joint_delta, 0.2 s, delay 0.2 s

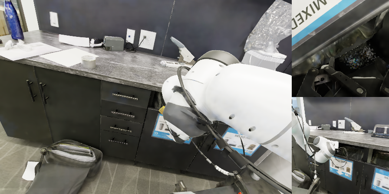R joints 41 87 -45 -101 20 218 81, 744 -55 -137, 83 -29 -47, 52 72 46, 88. Camera 26 377 372, 80 -26 -54, -18 -97 18

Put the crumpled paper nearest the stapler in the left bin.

R443353562383308502537500
